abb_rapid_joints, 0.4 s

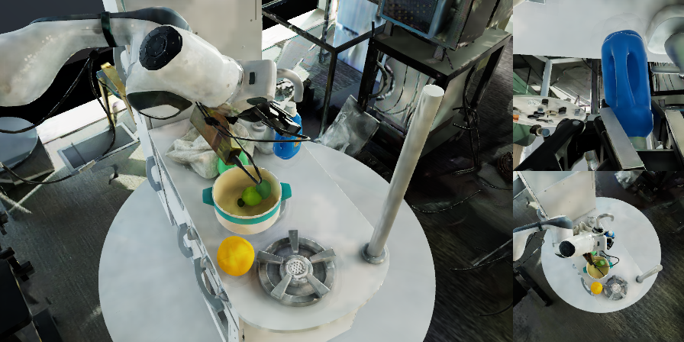R joints -28 51 -10 -45 36 133 -43, 809 -449 104, 70 -5 -71, 9 100 1, 40. Camera 360 -939 661, 41 55 -72, 80 -60 0
MoveAbsJ [-28.1,50.9,-10.0,-45.1,36.2,132.8,-42.9], vmax, fine, tool0;
g_MoveTo 40.2;

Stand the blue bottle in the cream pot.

MoveAbsJ [-23.2,39.8,-18.7,-54.2,30.0,133.6,-28.0], vmax, fine, tool0;
g_MoveTo 0.6;
